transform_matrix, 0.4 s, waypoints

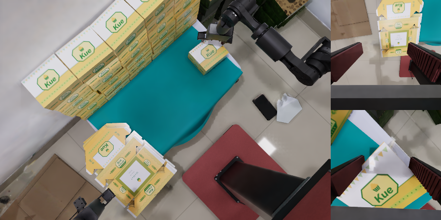R 564 -339 50, 11 -14 -98, -78 -62 0, 86. L 387 451 321, 4 0 -100, -2 -100 0, 86. Camera 378 154 1204, 9 -9 -99, -70 -72 0
right matrix: 0.615 -0.781 0.114 0.564 -0.768 -0.625 -0.138 -0.339 0.178 -0.003 -0.984 0.050; gripper: 0.086
left matrix: 0.999 -0.020 0.038 0.387 -0.020 -1.000 -0.001 0.451 0.038 0.001 -0.999 0.321; gripper: 0.086

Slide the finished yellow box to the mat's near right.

right matrix: 0.581 -0.810 0.085 0.541 -0.802 -0.587 -0.111 -0.327 0.140 -0.004 -0.990 0.048
left matrix: 0.999 -0.019 0.036 0.386 -0.019 -1.000 0.000 0.452 0.036 -0.001 -0.999 0.320
